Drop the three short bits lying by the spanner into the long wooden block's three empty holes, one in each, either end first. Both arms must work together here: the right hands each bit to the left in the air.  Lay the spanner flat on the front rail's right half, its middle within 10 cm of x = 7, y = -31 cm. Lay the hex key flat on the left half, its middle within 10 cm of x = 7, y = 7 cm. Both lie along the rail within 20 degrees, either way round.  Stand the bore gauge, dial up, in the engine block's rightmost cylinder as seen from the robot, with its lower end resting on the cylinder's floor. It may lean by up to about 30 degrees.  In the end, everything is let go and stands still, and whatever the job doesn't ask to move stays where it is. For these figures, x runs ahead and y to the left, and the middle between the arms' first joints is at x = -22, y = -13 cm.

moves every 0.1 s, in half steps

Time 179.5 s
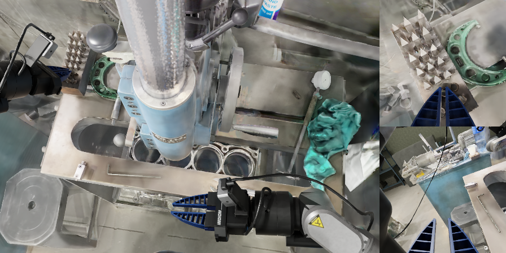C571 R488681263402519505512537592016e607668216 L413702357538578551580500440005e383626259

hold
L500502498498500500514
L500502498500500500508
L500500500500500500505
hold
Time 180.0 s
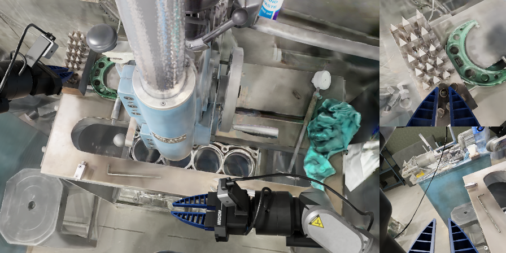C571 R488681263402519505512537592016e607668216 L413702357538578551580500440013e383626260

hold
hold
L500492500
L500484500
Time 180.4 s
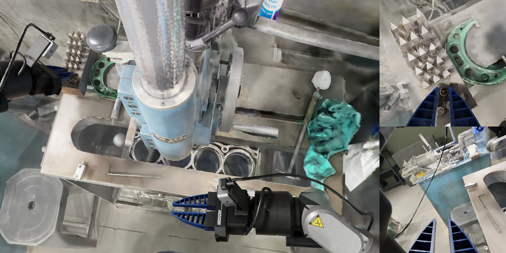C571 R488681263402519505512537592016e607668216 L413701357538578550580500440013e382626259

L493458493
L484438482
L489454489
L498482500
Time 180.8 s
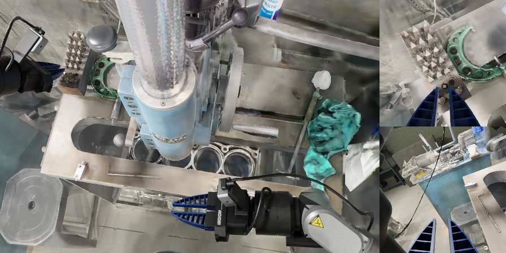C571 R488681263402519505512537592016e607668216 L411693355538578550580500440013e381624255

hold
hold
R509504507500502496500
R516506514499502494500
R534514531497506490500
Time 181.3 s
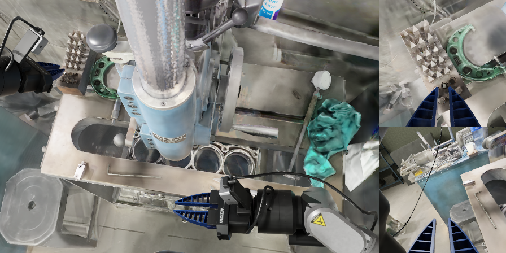C571 R491682265403522506514538591016e608666215 L411693355538578550580500440013e381624255

R547520542498508488500
R554522549498510486500
R554522549500510484500
R553522547500510484500
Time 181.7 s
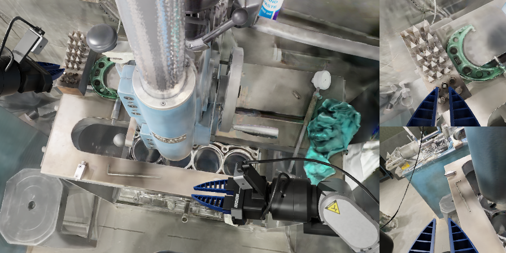C571 R501686273406532512524537590016e609661215 L411693355538578550580500440013e381624255

R553520547498510484500
R554520549498510484500
R556520551498510484500
R534514533499506490500
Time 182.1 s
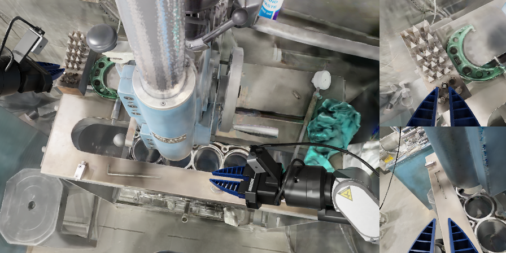C571 R511691283411542517534536587016e610657216 L411693355538578550580500440013e381624255

R534512533499506490500
R545518540498508488500
R556518551498512484500
R534512533499506490500
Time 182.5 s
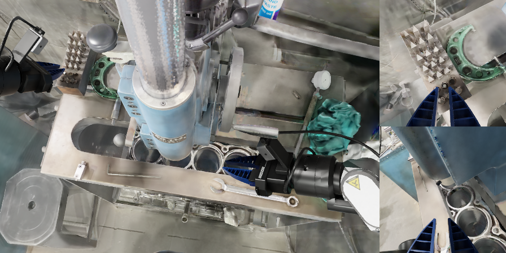C571 R520694290416550521541534585016e610655218 L411693355538578550580500440013e381624255

R534510533499506490500
R545516540498508486500
R552516549498510484500
R532508532499506490500
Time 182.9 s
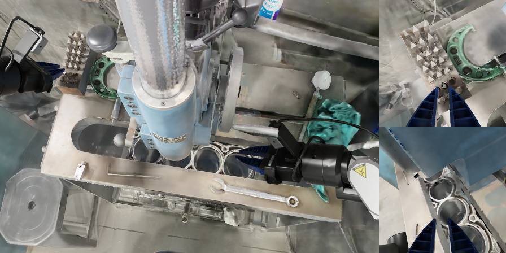C571 R528697297422558524548531582016e609653221 L411693355538578550580500440013e381624255

R532508534499506490500
R543514542498508488500
R552514551498510486500
R532508532499506490500
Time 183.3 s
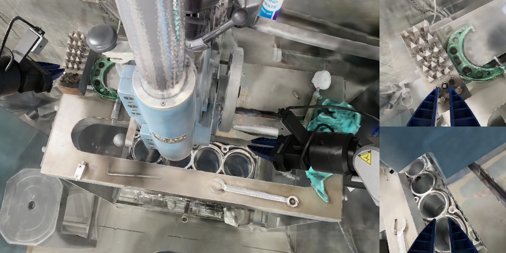C571 R537700305429565528556527579016e608653225 L411693355538578550580500440013e381624255

R530506532499506490500
R543514542498508486500
R552514551498510486500
R530506532499506492500
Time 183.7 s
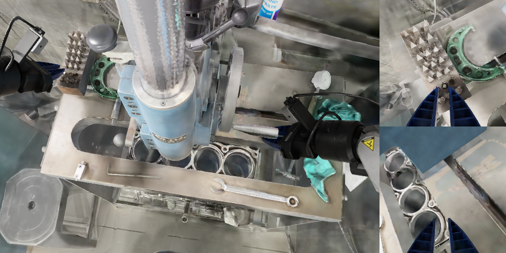C571 R546703313437572530562523575016e606652230 L411693355538578550580500440013e381624255

R530506534499506490500
R543514544498508486500
R550514551498508486500
R528506532499506492500
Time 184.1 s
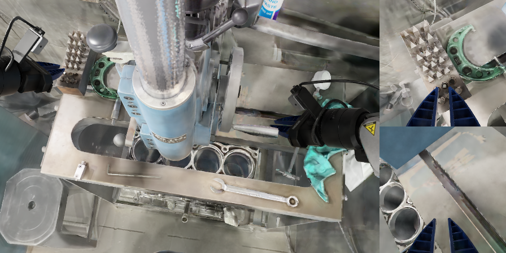C571 R554706320445577532568518572016e604652235 L411693355538578550580500440013e381624255

R530506532499506490500
R543512542498508486500
R550512551498508484500
R528506534499504490500
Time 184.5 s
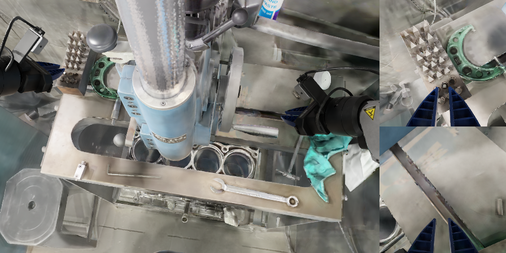C571 R563708328455583534573512568016e600651241 L411693355538578550580500440013e381624255

R528506534499506492500
R541512539500508488500
R543512542498508486500e473482535
R527506530499506490500e478482528
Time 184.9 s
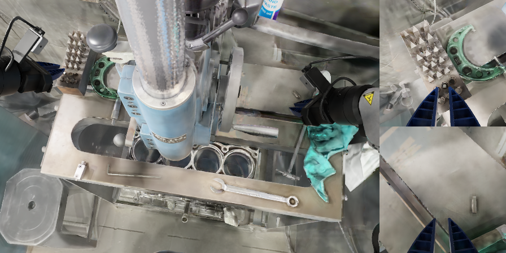C571 R570711335464586534577507564016e596650247 L411693355538578550580500440013e381624255

R523502527499504492500
R523504525499504494500
R519506523499504494500
R516504518501504494500
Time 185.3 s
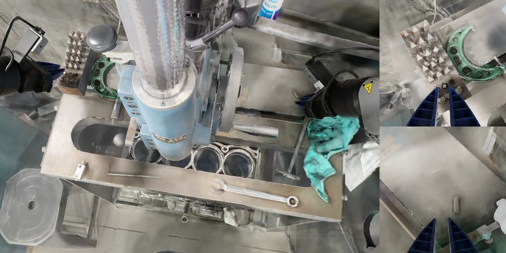C571 R575712340469588535579503562016e592649251 L411693355538578550580500440013e381624255

R512502514
R509500511500502498500
R507502509499502496500e491486511
R505502509e491486511
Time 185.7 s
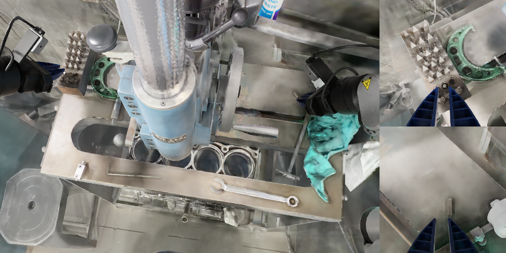C571 R577713341471589535579502561016e590648253 L411693355538578550580500440013e381624255

R511500507
R509500509500502498500
R505500509
R503500506500500498500
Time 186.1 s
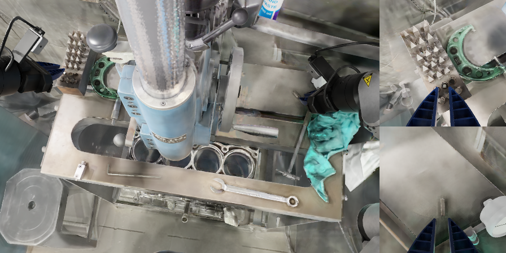C571 R578713343472589535580501560016e589647255 L411693355538578550580500440013e381624255

hold
hold
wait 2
R498502504
R497506506
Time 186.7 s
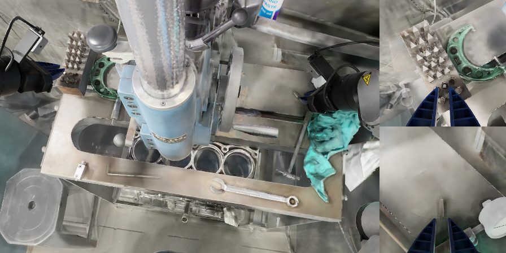C571 R578713343473590535580501560016e588647255 L411693355538578550580500440013e381624255

R495508505
R497504506
R497504506
R497506506
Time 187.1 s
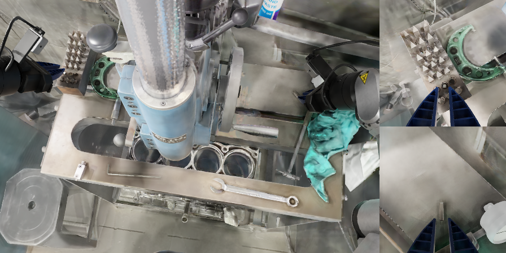C571 R578714344473590535580501560016e587648256 L411693355538578550580500440013e381624255

R495508507
R495506505
R498506504
R500508504
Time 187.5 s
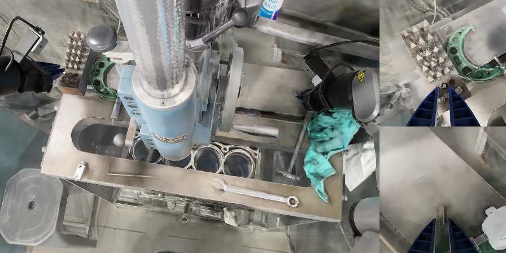C571 R577715345473590535580500560016e586648257 L411693355538578550580500440013e381624255

R500512502
R500508500
R500508500e498494504
R500506500e496492503
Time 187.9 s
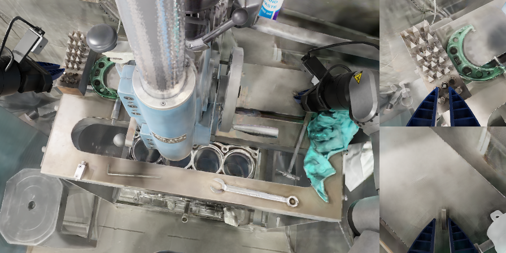C571 R576717346472589535580501560016e585649258 L411693355538578550580500440013e381624255

R508504499
R506502501
R502502500
R500504500
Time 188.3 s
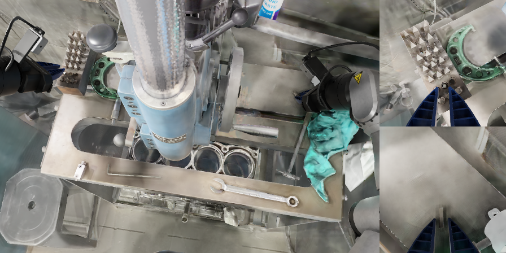C571 R577718346473590535580500560016e585648258 L411693355538578550580500440013e381624255

R500506500
R500506500
R500500500
hold
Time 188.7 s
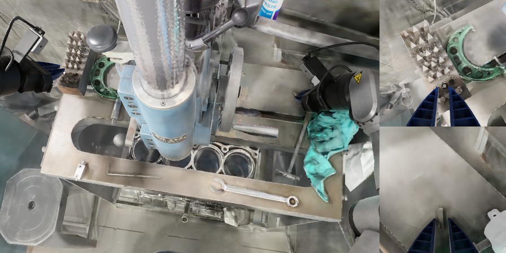C571 R577718346473589536580500560016e585648258 L411693355538578550580500440013e381624255

hold
hold
R500500500500500500484
R500500500500500500484
R500500500500500500495
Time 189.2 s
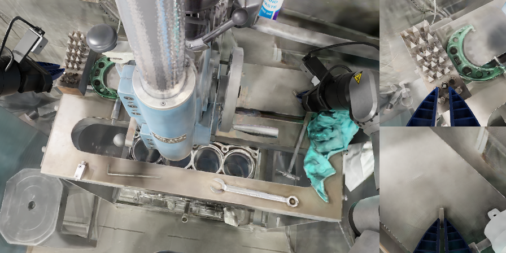C571 R577718346473590535580500560005e585648258 L411693355538578550580500440013e381624255

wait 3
R500494500
R500486500
R506458481
R515436460
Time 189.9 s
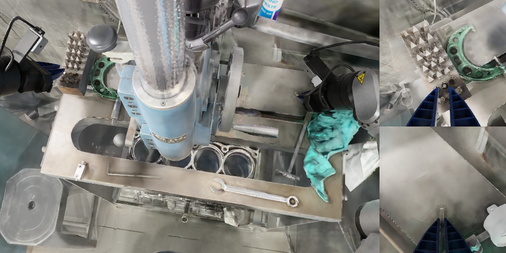C571 R577715344473590535580501560005e587646256 L411693355538578550580500440013e381624255

R523426448
R519428448
R512456469
R505482493
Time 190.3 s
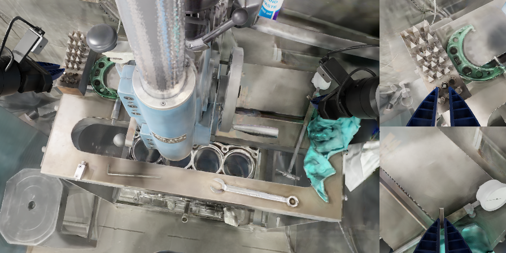C571 R580702335473590535580500560005e596640247 L411693355538578550580500440013e381624255

hold
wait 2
R492500499502498502496e502502498
R470508496501494506496e505508495
R441520489501488510496e507516493
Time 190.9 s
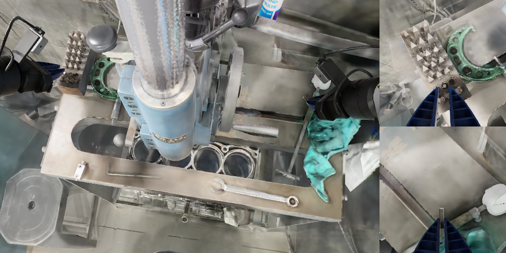C571 R576703335469588535578502563005e597641246 L411693355538578550580500440013e381624255

R410526477502480516496e512526487
R384528463503476523496e514534482
R367524449503474527496e517538478
R355516433504472529496e517540474
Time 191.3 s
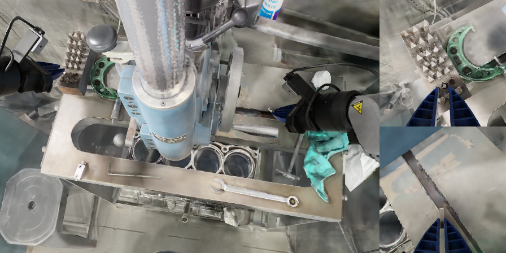C571 R555707329452582531567511574005e599646243 L411693355538578550580500440013e381624255

R347504416504470533496e520542468
R345492398501470536496e519542464
R351476385503472539496e519542460
R363462374503474539496e520540456
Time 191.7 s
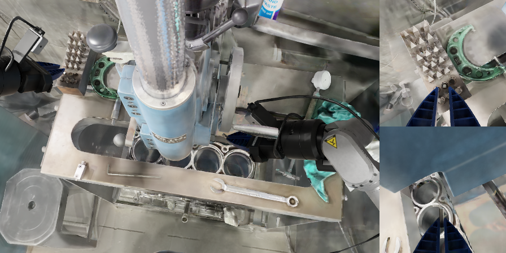C571 R519703306425563520543524587005e603655236 L411693355538578550580500440013e381624255

R375452368501476536496e516536456
R392444368500478534496e513530457
R407438369498480534496e513526457
R424440380498484530496e511522459
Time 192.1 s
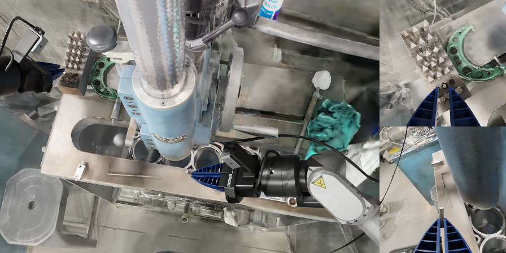C571 R498691280409542507522532592005e606661227 L411693355538578550580500440013e381624255

R441446392499486524496e509518463
R457452410498488520496e506514468
R472464434498492514496e505510476
R485480462499496508496e504506484
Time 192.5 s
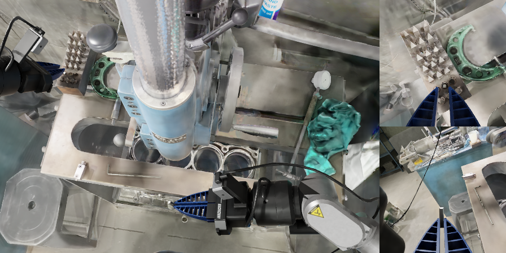C571 R490682264405530500511535593005e607664222 L411693355538578550580500440013e381624255

R494492483e501502492
hold
hold
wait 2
L499500492e497500494
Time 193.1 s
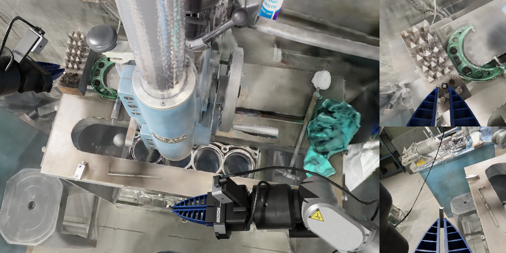C571 R489681263404529499510536593005e607664221 L411693355538578550580500440013e381624255

L496502469498502498500e485500478
L496508439495506491500e471506456
L505516412492510485500e461516439
L530524387491514477500e453530424
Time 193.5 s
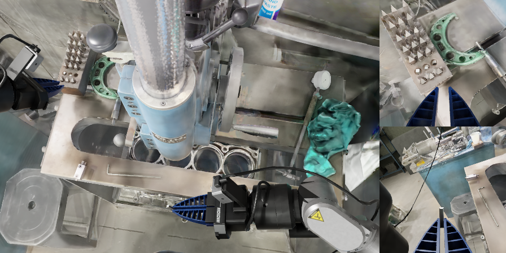C571 R489681263404529499510536593005e607664221 L413695340547576545576492435013e375627246

L565528369490520467500e452550415
L603530354489526458500e456572418
L650514349494534449500e463602427
L691486343499546441500e475618444
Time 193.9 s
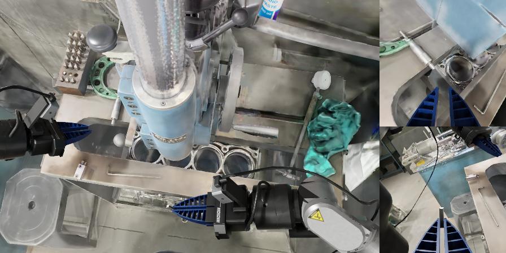C571 R489681263404529499510536593005e607664221 L437700310576559527553467422013e367642231

L702458338501550440500e490624465
L696430337507554440500e504624482
L669414342511554443500e516612498
L633412357510548451500e521594509
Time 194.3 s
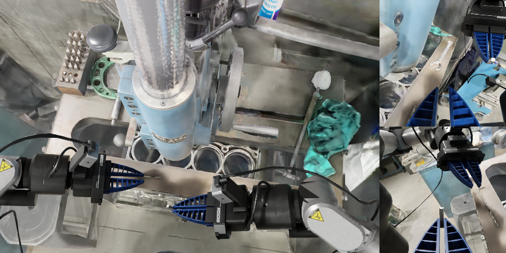C571 R489681263404529499510536593005e607664221 L470688281596527499511459410013e367663227

L591426386509536463500e521570511
L551452430507522477500e515542508
L520480470503510490500e508518503
L505494493
